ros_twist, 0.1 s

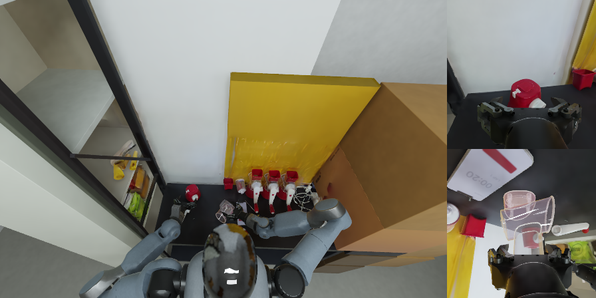R 421 -11 115, 56 72 -40, -79 62 1, 83. L 487 232 116, 86 -15 -49, -16 -99 0, 103. Camera -62 30 1275, 64 -2 -77, 1 -100 3

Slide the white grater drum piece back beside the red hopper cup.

right_twist: {linear: {x: -0.059, y: -0.065, z: 0.047}, angular: {x: 0.00, y: 0.00, z: 0.00}}
right_gripper: {position: 0.084}
left_twist: {linear: {x: 0.000, y: 0.000, z: 0.000}, angular: {x: 0.00, y: 0.00, z: 0.00}}
left_gripper: {position: 0.103}
